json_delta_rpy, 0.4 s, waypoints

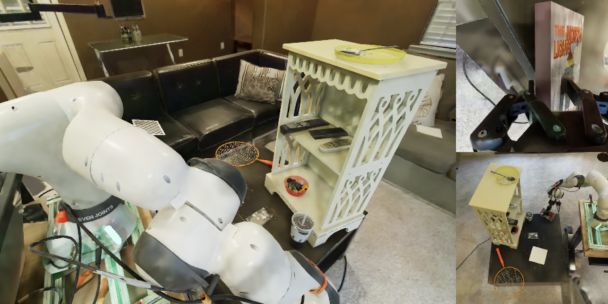R 413 -296 16, 31 62 -72, 34 64 69, 48. Camera 82 -498 900, 42 70 -58, 85 -52 -1

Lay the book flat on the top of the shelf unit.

{"arm": {"position": {"x": -0.3, "y": 0.9, "z": 45.5}, "rotation": {"roll": -0.7, "pitch": -0.2, "yaw": -0.3}, "grip": 0.04}}
